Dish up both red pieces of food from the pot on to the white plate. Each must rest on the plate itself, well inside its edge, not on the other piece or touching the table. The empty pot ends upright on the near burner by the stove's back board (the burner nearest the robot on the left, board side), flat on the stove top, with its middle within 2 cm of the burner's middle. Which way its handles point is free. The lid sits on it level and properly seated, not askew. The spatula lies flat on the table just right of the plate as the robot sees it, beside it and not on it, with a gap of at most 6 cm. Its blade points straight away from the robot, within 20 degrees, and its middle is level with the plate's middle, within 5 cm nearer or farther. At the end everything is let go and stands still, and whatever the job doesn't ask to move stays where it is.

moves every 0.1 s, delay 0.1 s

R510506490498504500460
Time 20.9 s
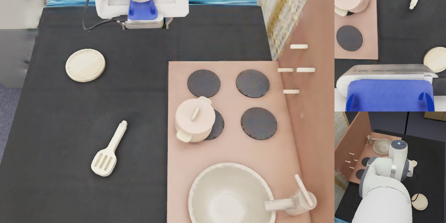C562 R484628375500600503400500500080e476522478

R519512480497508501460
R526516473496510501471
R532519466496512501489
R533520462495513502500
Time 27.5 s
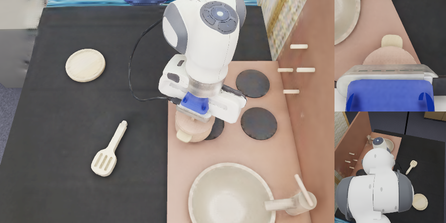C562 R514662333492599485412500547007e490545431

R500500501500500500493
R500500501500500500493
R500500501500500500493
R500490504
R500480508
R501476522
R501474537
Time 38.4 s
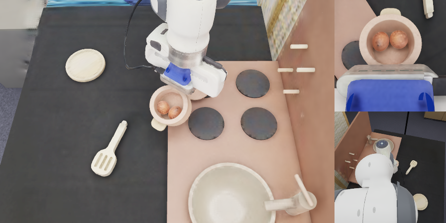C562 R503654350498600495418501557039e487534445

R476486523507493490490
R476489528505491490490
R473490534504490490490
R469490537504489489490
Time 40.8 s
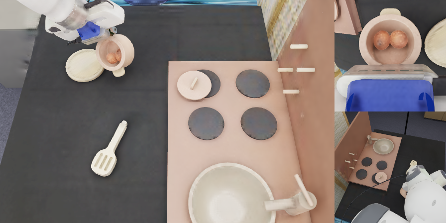C562 R451655398547584525412547508039e466527460

R469494527503489492490
R464495530504488491490
R470495522504490493490
R467496522504490492490
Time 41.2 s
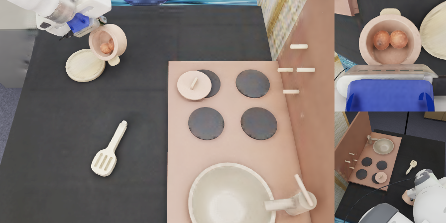C562 R443655406551580531416554500039e463527460

R465496523504489492490
R461497527505488490490
R468496520504491493490
R469499518507491492490
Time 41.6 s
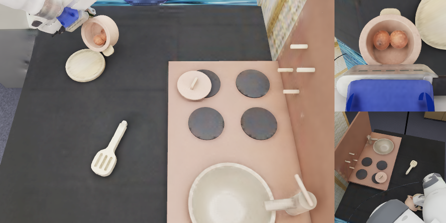C562 R434655414555575537421561493039e460529457

R471500515508491492490
R472500513509491492490
R474504507513493492490
R477506502516495492490
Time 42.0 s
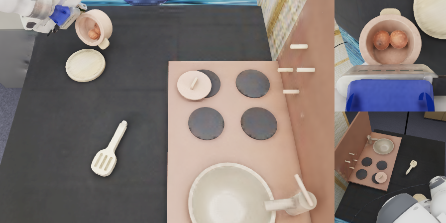C562 R429656418558568545427568492039e456532451

R481507499517495493490
R484508496516496494490
R487507494515497496490
R489505494514497496490
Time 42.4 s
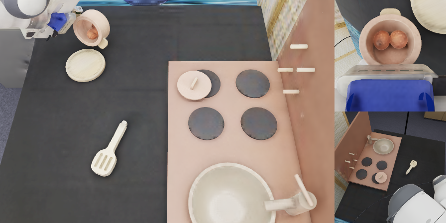C562 R426660418561558554432573499039e453539442

R490503493513498497490
R491501493513498497490e485521482
R492500494512499498490
R493497496510499499490
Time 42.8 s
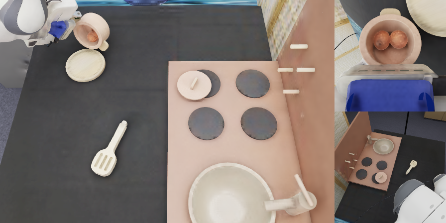C562 R425662417563550560435576504039e450544436

R493495498507499500490
R493493499506499501490
R494491500505500501490
R494491500505500501490
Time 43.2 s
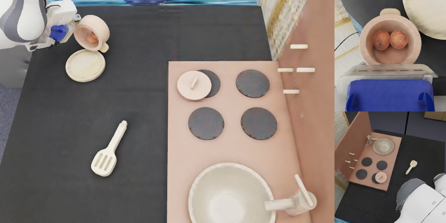C562 R424663416563548562436576507039e449546434

R495493500504500501490
R497496500
R499498500
hold
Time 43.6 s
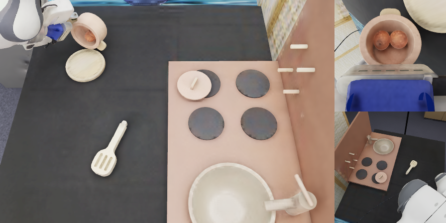C562 R423661416562546563435575509039e448547435

hold
hold
hold
R499503496507500497490
R497504491515500495490
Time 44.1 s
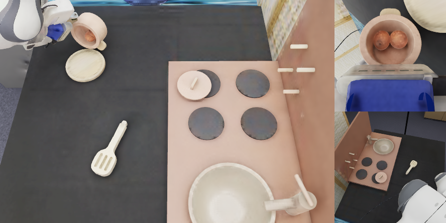C562 R423661416563545564435576510039e447548433

R495507486521500493490
R492512481525499492490
R490515480525499491490
R489516480525499491490
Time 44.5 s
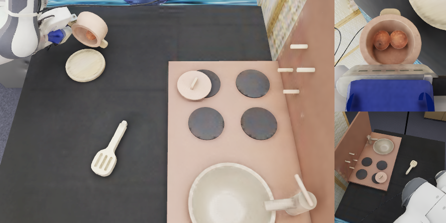C562 R423660413566524571441576528039e444558427

R489515481522499493490
R490512483520499495490
R492508484516499497490
R494505486514499499490
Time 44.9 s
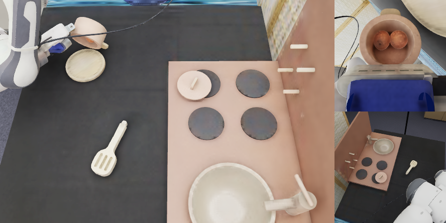C562 R421663409566504575446572543039e440573420

R495502487512498501490
R496501488511498502490
R497501489510497503490
R498501490510497504490
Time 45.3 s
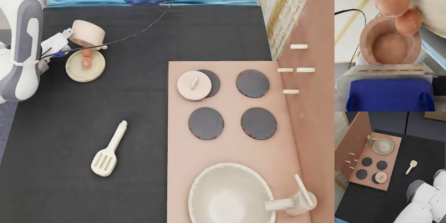C562 R420663406565496576445566551039e439581417

R499502490510496504490
R500502491510495505490
R501503491510495505490
R502503491510494505490
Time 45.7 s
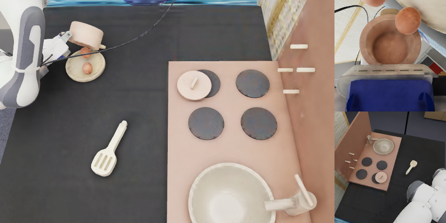C562 R420662404563491577441559555039e439586416

R502503491510494506490
R502503491510493506490
R502504490510493507490
R502504490510492508490
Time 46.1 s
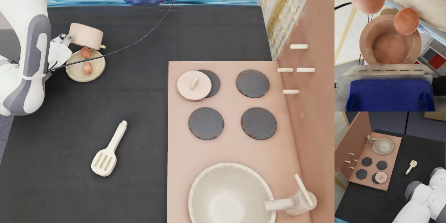C562 R421662401559486579435550557039e440591414

R502504490511492509490
R502503490511491509490
R501503492508493507490
R501504495505495504490
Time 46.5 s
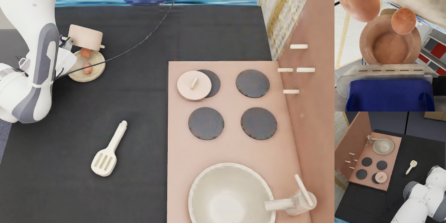C562 R421662399555482582428539557039e442595413

R500503497503498502490
R499502499
R499502499
R499502499
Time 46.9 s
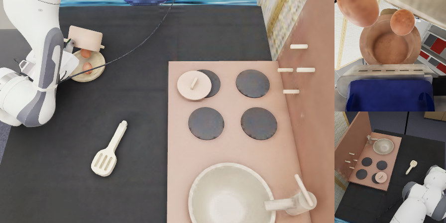C562 R421662398554481582426537557039e443597412

R501502499
R502501499
R503501499
R502500499
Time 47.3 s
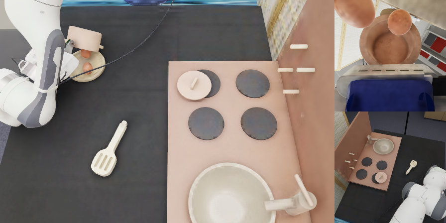C562 R421663398553481583425535556039e443598412

hold
hold
hold
hold
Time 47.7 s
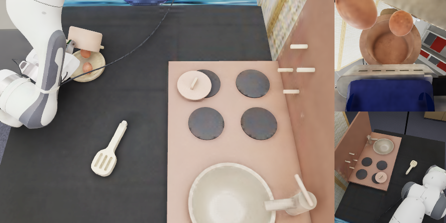C562 R421663398553481583425536556039e444598412

hold
hold
hold
R500493506492502498490
R499487512485505496490
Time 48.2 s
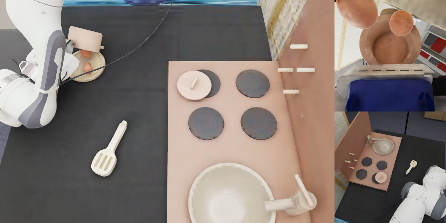C562 R421663398553481582426537556039e444596412

R500480517478507496490
R501472521475508496490
R504467524473508498490
R508465526472507499490
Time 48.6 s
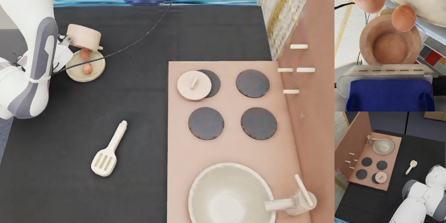C562 R419659401558495582432552551039e444584414

R512466528472504502490
R515467529472502504490
R519469529472501507490
R522470529472500508490
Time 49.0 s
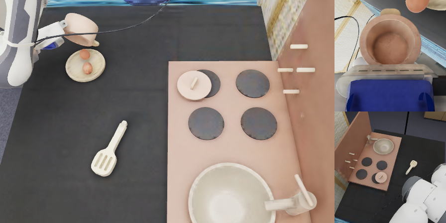C562 R419651406561518577432562539039e446563422

R531474524472499509490
R539479519471498510490
R549487512473497510490
R556493506474497510490
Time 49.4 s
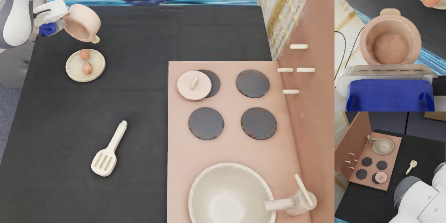C562 R425645409558542570426564523039e453545434

R551497505479498509490
R551500502480498510490
R551501500480499510490
R547501498482499510490
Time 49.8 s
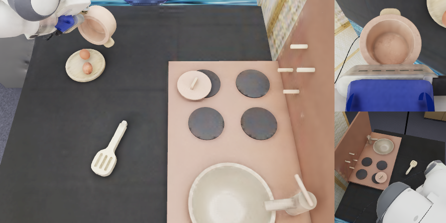C562 R439646407552558562422562508039e461534446

R549500497481499510490
R551499496480499511490
R547499497481499510490
R549498497480499510490
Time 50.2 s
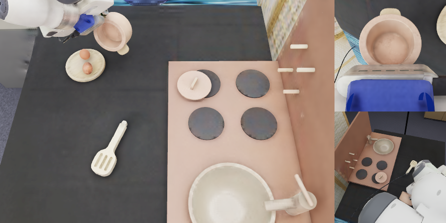C562 R452648404546572553417556497039e466529455

R549498496479499510490
R545498497480500509490
R546498497480499510490
R547498496479499510490
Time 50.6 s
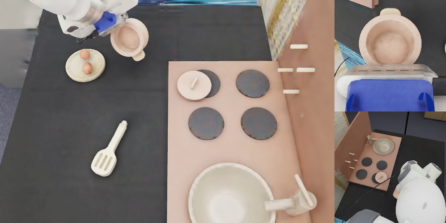C562 R465649401539583541413548486039e470525465

R544498496481500509490
R545498496480500509490
R545498495479500510490
R541498495480499509490
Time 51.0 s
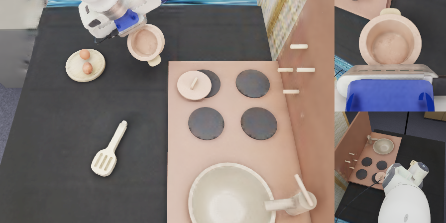C562 R478650397532591527410538477039e474523471

R543497495480499509490
R544497494479499509490
R541497494480499508490
R542497494479499508490
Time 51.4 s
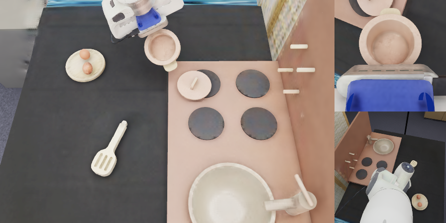C562 R490651394524596512408526470039e477522475

R543497493478499508490
R540496494480499508490
R542497493480498507490
R542499491480498506490
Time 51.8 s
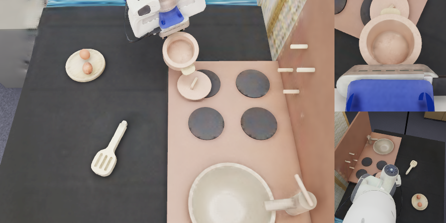C562 R503651391517598495407514465039e480522476

R540501490481497505490
R542504489482496502490
R545507488482494500490
R547508487482493498490
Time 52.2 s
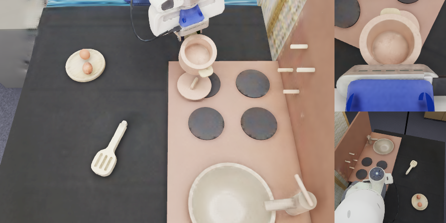C562 R515652388513597480408505461039e483523471

R550510486483492496490
R552510485485492494490
R554510483485491493490
R541506486488493495490
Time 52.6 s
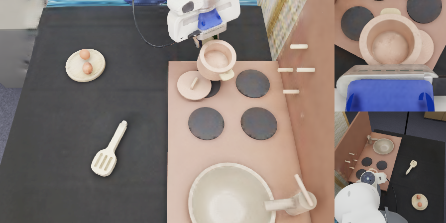C562 R528656385518593469411502454039e488526462

R540509487489494495490
R540511488490495495490
R541512488490495495490
R533509491491496496490
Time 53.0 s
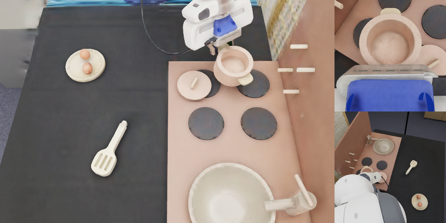C562 R538661382523590464414502450039e494531454

R528509492493497497490
R523508494493497498490
R521507495494497498490
R520505496494497498490
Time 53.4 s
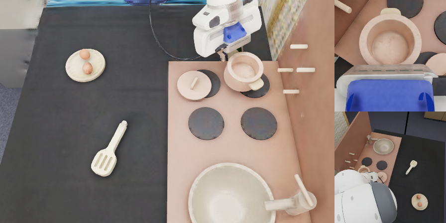C562 R544666381525589462414502449039e499535448

R517503496494497498490e516509496
R515501497494498498490e515507498
R514500498495498498490
R515500500495498497490
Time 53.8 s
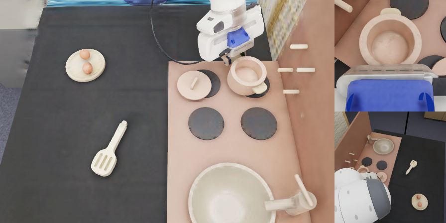C562 R546669380524589461414501448039e503538446

R514500501496498497490
R512501501496498498490
R511502502497498498490
R510502503497498498490
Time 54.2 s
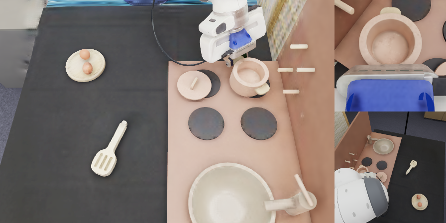C562 R547669379525588460415500448039e505539445

R509501503497498498490
R508501503497498498490
R508500504497498498490
R508500504498498498490
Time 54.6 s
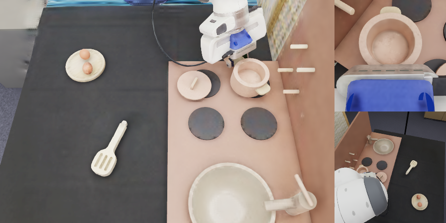C562 R548670379525588459415500448039e505539445

R508500504498498498490
R507500504
R506500503
R504500503
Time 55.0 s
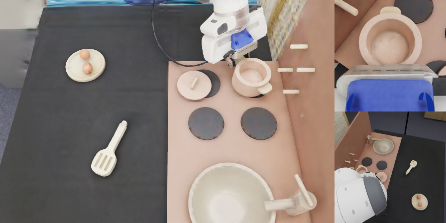C562 R549670379527587458415500447039e506540445

R503500502
R502500502
R502500502
R501500502
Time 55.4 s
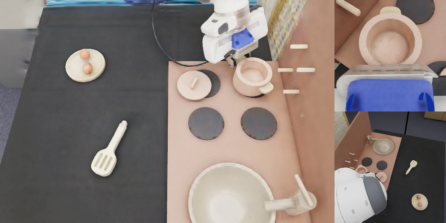C562 R549670379527587458416501446039e506540444

hold
hold
R500499501500500500521
R500499501500500500521
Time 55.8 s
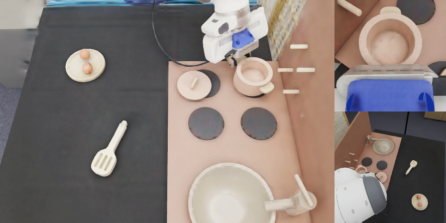C562 R550670379527587458416501446041e506540445

R496489506500501500517
R492479509
R484473509501505500500
R478469508503508501500
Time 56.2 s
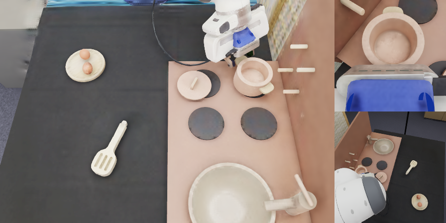C562 R550669381528586458415501447058e506539446

R471475503507513502500
R468481498510518502500
R466488494511521502500
R465493491512523502500
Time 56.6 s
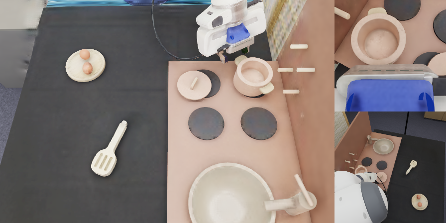C562 R542665379520590460408502460058e504535452

R468496489513525501500
R471497487513525500500
R474497486511526499500
R475498486510526499500
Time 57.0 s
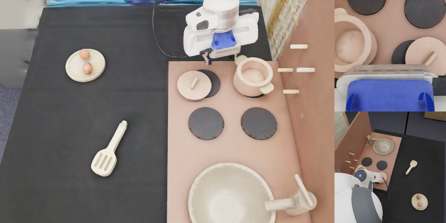C562 R532665376509594467401504485058e506534456

R475501486509527500500
R476503486509528500500
R477505485508528500500
R478505485508528500500
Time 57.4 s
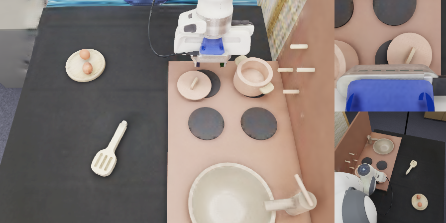C562 R525665372501597474401504512058e509535457

R478509484508527500500
R480511485507525500500
R486510488506518500500
R491513491504512500500
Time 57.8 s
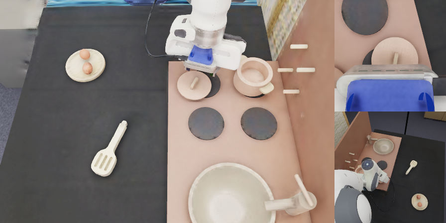C562 R518668368494598480406502535058e513537456

R495514493504508500500
R495515495503506499500
R496514495503505498500
R497513495503505498500
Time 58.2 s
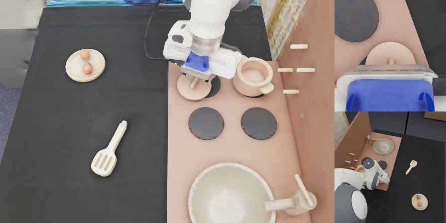C562 R517671367491598482409500541058e516540454

R498511495503504498500
R498510495503504498500
R499510496503504497500
R499508497502504497500
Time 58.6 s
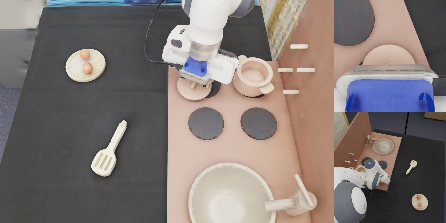C562 R516674366491598483410499543058e518543452

R500505498502503497500
R500503498502502497500
R501501499502501497500
R501500499502501497500
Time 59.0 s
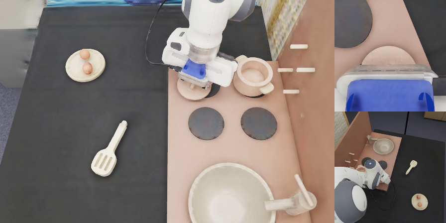C562 R515676366490598483410499544058e518544450

R500500499502501497500
hold
hold
hold
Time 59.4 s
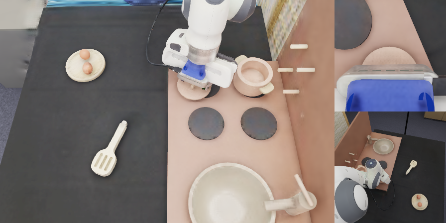C562 R515676365492598484411500546058e518544450

R501499501
R501498502
R501498502
R501498502
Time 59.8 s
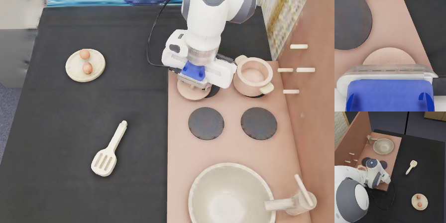C562 R515676365493599485411500545058e517544449

R501498502
R500498502500500500460
R500498501500500500460
R500499502500500500460
R499499502500500500475
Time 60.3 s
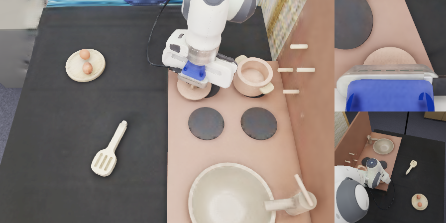C562 R516676365493599485411501545009e517543449

R499500502500500501491
R499500502500500501493
R499500501500500501493
R499500501500500501493
R499487501499497502493
R499474502498493503493
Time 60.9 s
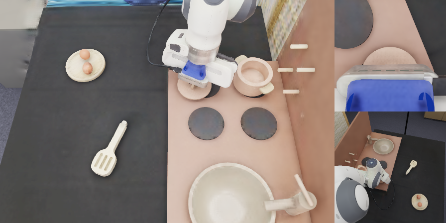C562 R516676365493599485410500544007e517542451

R500464502498487502493
R501459502499483501493
R501459503500478499493
R501460503501476499493
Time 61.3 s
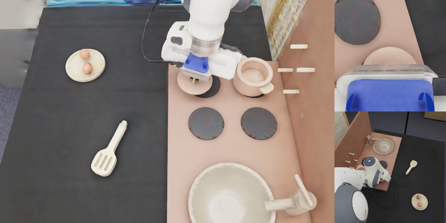C562 R516666365492598482405498530007e513538455

R506466503501474498493
R512471503501474498493
R523480504501473499493
R530488503501473499493
